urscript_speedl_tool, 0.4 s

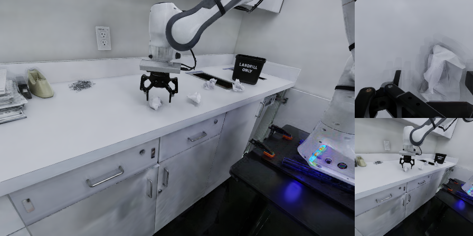R -47 301 661, 2 100 -4, -100 2 1, 88. Camera 327, 5 49 87, 99 -10 0

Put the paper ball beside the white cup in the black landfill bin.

speedl(in_tool([0.000, -0.001, -0.003, 0.00, 0.00, 0.00]), a=5)
rq_move(126)
